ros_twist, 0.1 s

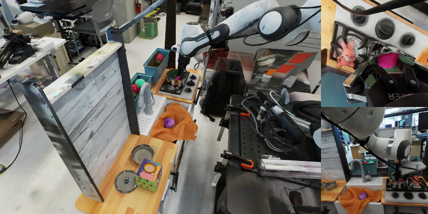R 661 -425 229, 11 1 -99, -43 90 -4, 54. Camera 437 581 883, 25 -71 -66, -94 -34 1

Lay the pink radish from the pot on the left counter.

twist: {linear: {x: -0.007, y: 0.001, z: 0.107}, angular: {x: 0.00, y: 0.00, z: 0.00}}
gripper: {position: 0.015}
